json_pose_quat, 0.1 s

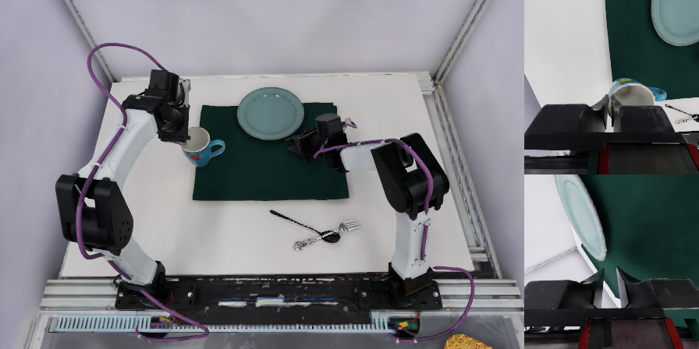R 441 -52 50, 66 42 -63, -55 -31 -78, 27. L 380 250 168, 48 -3 -88, -7 -100 0, 6. Camera -168 6 957, 48 3 -87, 0 -100 -3
{"right": {"position": [0.441, -0.052, 0.050], "rotation": [0.381, -0.785, 0.446, -0.201], "gripper": 0.027}, "left": {"position": [0.380, 0.250, 0.168], "rotation": [0.009, 0.968, -0.036, 0.246], "gripper": 0.006}}

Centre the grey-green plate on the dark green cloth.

{"right": {"position": [0.456, -0.056, 0.061], "rotation": [0.393, -0.765, 0.455, -0.231], "gripper": 0.028}, "left": {"gripper": 0.000}}
